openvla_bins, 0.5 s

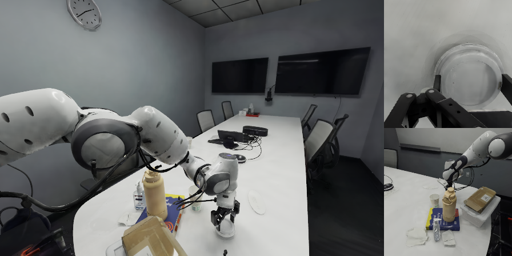R 150 439 698, 2 96 28, 88 -15 44, 75. Camera 653, -1 -96 -27

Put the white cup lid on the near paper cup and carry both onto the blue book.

96 61 148 129 137 131 218
